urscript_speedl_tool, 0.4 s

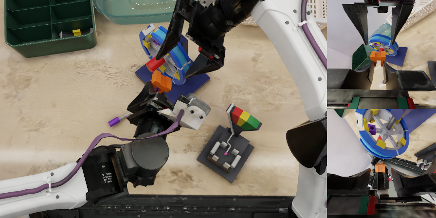R 19 596 309, -60 80 -7, 78 56 -28, 70. L -22 626 262, 24 14 96, 78 56 -28, 26. Camera 848, -1 94 33, 100 1 0

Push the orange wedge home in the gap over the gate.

speedl(in_tool([-0.013, 0.003, 0.033, -0.05, -0.04, 0.00]), a=5) # right
rq_move(45) # right
speedl(in_tool([-0.001, 0.000, 0.000, 0.00, 0.00, 0.01]), a=5) # left
rq_move(219) # left
